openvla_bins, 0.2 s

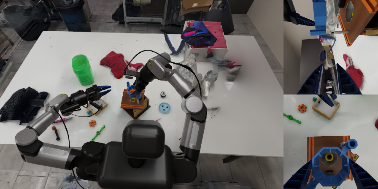R -50 -30 996, -50 44 75, 10 -83 55, 71. L -212 -38 1024, 82 -34 47, -16 66 74, 27. Camera 1051, 0 -55 -83

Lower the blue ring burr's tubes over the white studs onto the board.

126 129 129 127 127 127 76 128 128 128 128 128 128 69
